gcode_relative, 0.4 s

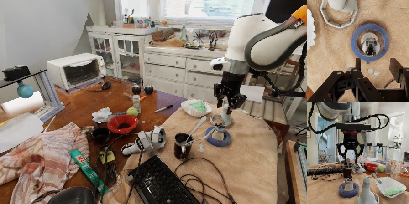R 404 -85 165, 1 -2 -100, -82 58 -2, 47. Camera 362 531 528, 46 -72 -51, -85 -53 -1

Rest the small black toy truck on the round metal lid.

G91 G1 X-0.5 Y0.1 Z5.1 A0.1 B0.2 C-0.1 S84.4
